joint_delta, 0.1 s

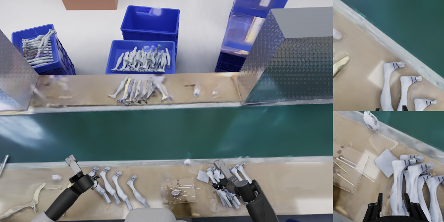R joints -55 62 45 -131 54 68 20, 276 -327 130, 28 21 -94, 44 -89 -7, 40. L joints 19 80 -5 -127 -148 13 79, 300 370 130, 18 13 -97, 64 -77 1, 45. Camera 78 -29 1309, 49 -2 -87, -3 -100 1

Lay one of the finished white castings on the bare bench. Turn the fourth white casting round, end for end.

R490501503497497499503499 L510498494503498503502499
